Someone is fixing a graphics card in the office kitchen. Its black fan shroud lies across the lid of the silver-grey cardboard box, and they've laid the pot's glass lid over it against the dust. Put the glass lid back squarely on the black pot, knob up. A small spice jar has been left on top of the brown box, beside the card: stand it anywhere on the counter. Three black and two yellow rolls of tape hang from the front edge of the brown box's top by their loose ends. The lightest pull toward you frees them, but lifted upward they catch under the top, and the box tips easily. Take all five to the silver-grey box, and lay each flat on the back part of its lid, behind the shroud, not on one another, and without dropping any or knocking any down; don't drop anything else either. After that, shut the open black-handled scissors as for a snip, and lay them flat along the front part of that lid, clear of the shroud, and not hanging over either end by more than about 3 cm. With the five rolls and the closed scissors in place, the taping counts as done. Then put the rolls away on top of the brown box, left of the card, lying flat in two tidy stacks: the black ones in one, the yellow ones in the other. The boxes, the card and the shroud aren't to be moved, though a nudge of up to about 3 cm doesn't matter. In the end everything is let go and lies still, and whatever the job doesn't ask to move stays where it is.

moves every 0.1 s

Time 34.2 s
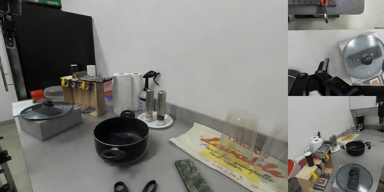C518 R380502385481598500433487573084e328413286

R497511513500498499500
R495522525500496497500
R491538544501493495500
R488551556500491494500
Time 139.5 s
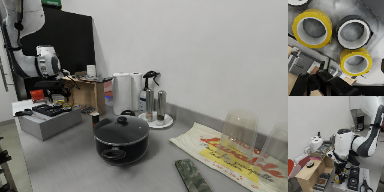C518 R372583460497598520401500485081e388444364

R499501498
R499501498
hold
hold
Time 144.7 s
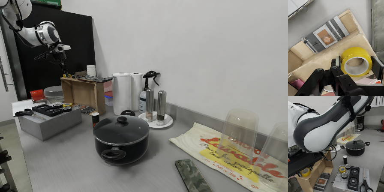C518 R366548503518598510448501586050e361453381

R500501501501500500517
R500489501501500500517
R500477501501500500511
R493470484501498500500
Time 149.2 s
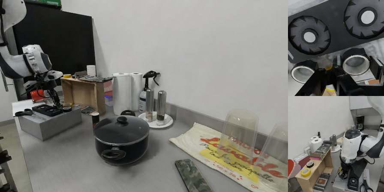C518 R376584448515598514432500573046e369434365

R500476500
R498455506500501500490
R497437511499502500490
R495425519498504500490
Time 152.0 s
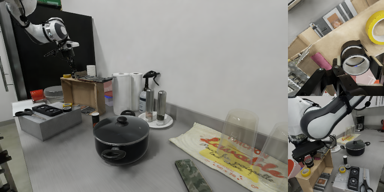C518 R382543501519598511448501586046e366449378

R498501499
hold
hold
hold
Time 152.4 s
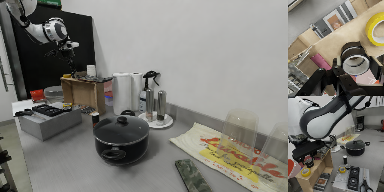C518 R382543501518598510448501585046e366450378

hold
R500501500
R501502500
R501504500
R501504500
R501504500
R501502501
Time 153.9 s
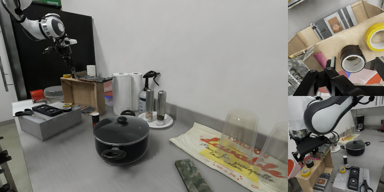C518 R377538497515598514434500576064e367442372

R478503403500464500500
R488518393499460499500
R506540393498460499508
R519552402498461499508
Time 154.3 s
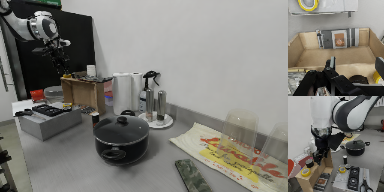C518 R376544475509598518411500545069e371428358

R529554416500463499512
R532552429502464500505
R527548443502468500507
R520545455503472499500e526508492
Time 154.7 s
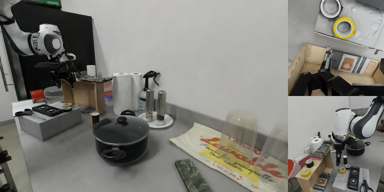C518 R388561454502598518401500513079e379427352

R508542473503480499500e519513503
R499540486503486499500
R493533495503492500500
R491526500503495499500
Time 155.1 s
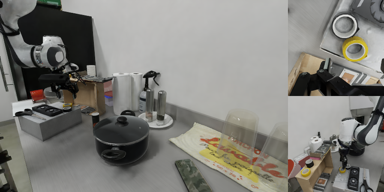C518 R391573448499598518400499502081e385431354

R493519502503496499500
R495515504503497499500
R496513505503498499500
R497513506503499499500
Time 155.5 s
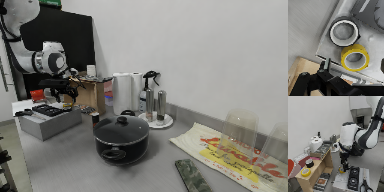C518 R390580447499598518400499499081e386435357

R497514506503499499500
R496514506503499499500
R496509506503500499500
R495504505503500499500
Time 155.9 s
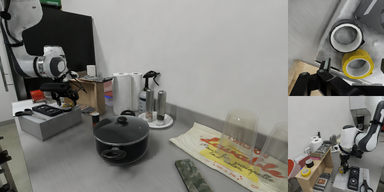C518 R390584448499598518400499498081e386438360

R495499505503500499500
R496497505503500499500
R496496504503499500500
R496497504503499500500
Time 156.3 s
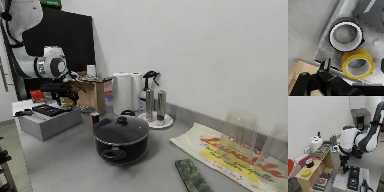C518 R390584448500598519400500498081e386438360

R496497502
R497498501
R498499499
R498500498
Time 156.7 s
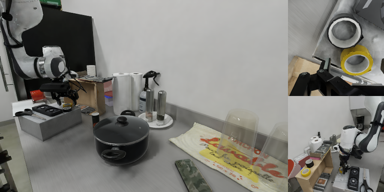C518 R389584449500598520400500498081e386438360

R498500497
R498500497
R499500498
R499499498
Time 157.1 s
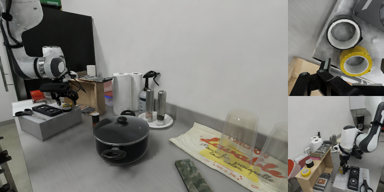C518 R389584449499598521400500498081e386438360

hold
hold
hold
hold
hold
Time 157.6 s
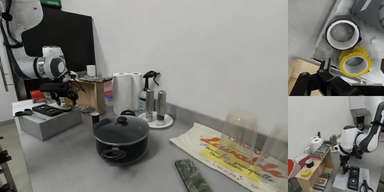C518 R389584449499598521400499498081e386438360

R501499500500500499460
R501500500500500499460
R501499500500500499460
R501499499500500499460
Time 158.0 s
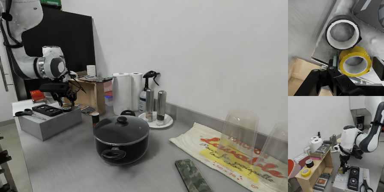C518 R389584449499598521400499498054e386438360

R501499499500500499460
R501500499500500499460
R501487499500500499460
R501474499499501500460
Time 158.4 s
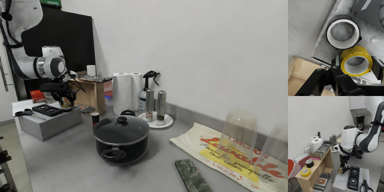C518 R389583449499598521400500498050e386438360

R491454507499506500490
R481439514499512500490
R466432523498521500490
R454431530497527500490
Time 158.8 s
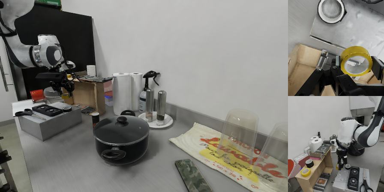C518 R386570455501597524400500506050e382431356

R446434534496530501490
R444436539497532501490
R447438543497533501490
R451440546498534502490
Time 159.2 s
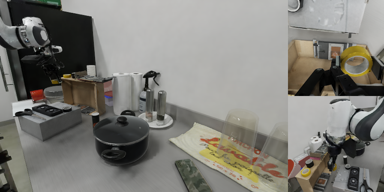C518 R367548467510597521408501539050e366424355

R464449557498536502490
R476457567498538502490
R496477573497536503490
R509496578497533504490
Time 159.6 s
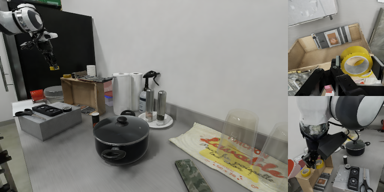C518 R360531483518597518428501569050e359427360

R517514572497527505490
R519524565497523505490
R512531549497517505490
R505533537497512505490
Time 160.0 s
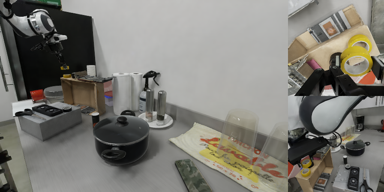C518 R367533498521597515443500582050e359439373

R498532523497507505490
R494530513496504504490
R494522506496503504490
R494514503496502504490
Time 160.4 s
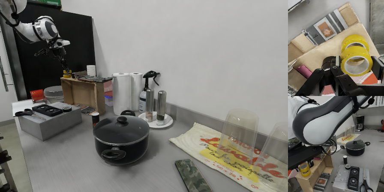C518 R367541504520597513447500585050e359448378

R495508501497502504490
R495506500497502503490
R494507498497502503490
R494508498496502503490
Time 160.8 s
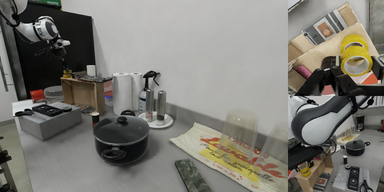C518 R367541504520597513447499585050e359449379

R495507499497501503490
R496506501498501502490
R499503501
hold
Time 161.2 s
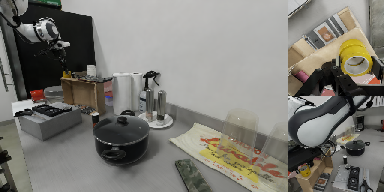C518 R366543504518598510449500586050e358451380

hold
hold
hold
hold
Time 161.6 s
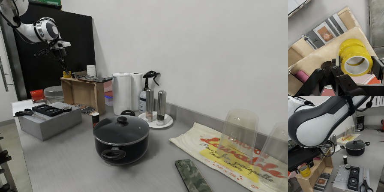C518 R366543504518598510449500586050e358451380

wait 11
R499501498
R499502498
R499503498
R499504498
R499504499
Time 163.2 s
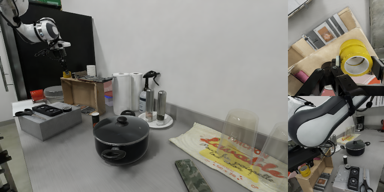C518 R366543504518598510448501586050e358451380

R500503499
R500502500500500500517
R500502500501500500517
R499489500501500500517
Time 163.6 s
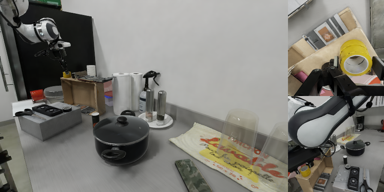C518 R366544504518598510448501586060e358451380

R499476500501500500511
R491469482
R483467463
R476478437
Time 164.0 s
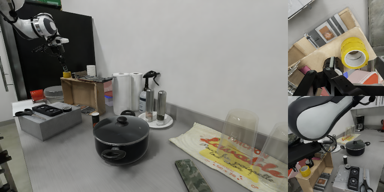C518 R364537501518598511448501585067e358444376

R472489419
R488506409
R506521403
R528536406
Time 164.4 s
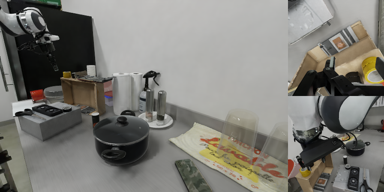C518 R362537480519598510448501585067e358429363

R541543413
R548542425502500501507
R551538434503499500507
R550535440503497499507
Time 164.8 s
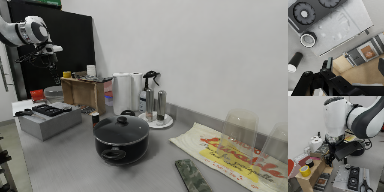C518 R375550458517598507451502587074e362422354

R549534443503497499500
R543533449503496499500
R539533455503496499500
R526535471503496499500
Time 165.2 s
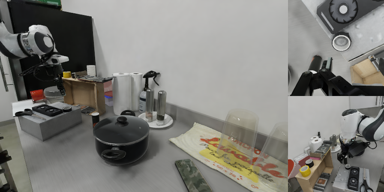C518 R393564438517598507451502587075e367422351

R515538485503496499500
R503536500503496499500
R497534509503497499500e504520526
R494529514503497500500
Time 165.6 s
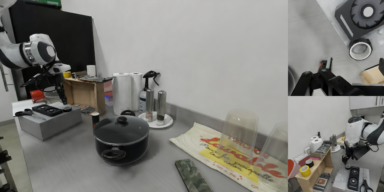C518 R397572432517598507450502587075e370424353

R494524516503498499500
R496521517503498499500
R498520518503498499500
R499521518503497499500
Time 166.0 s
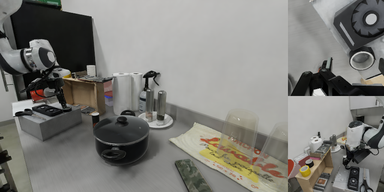C518 R396579432517598507450502587075e369427358

R499521518503497499500
R499517518503498499500
R498512518503498499500
R498507518503498499500
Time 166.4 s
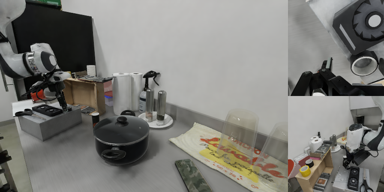C518 R396582432517598508450502587075e370430360

R498505517503497499500
R498505516502497499500
R498505516502497499500
R497505514
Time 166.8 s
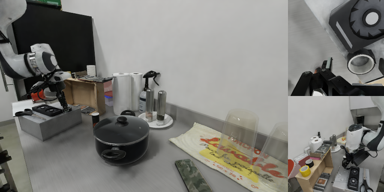C518 R396583434518598509449501586075e370430361

R497505510
R498503506
R499501502
hold
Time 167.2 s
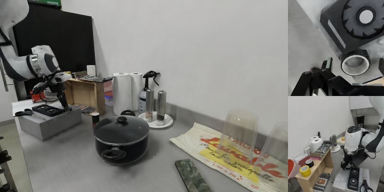C518 R395584436518598510448501585075e370432363

R499498499
R499498499
R500498498
R500498498
R501498498
R501498498
R501498498
R500498498
R500498498
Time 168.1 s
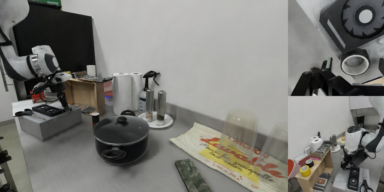C518 R395584437518598510448500586075e370432363

R499498498
R499498498
R499498498
R499499498
R499499497
R500500497
R500500498
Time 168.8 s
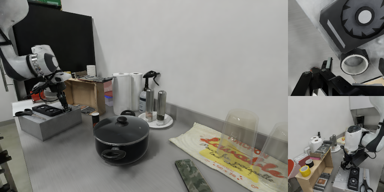C518 R395584436518598510448500586075e370432363

hold
hold
hold
R501500500500500500460
R501500500500500500460
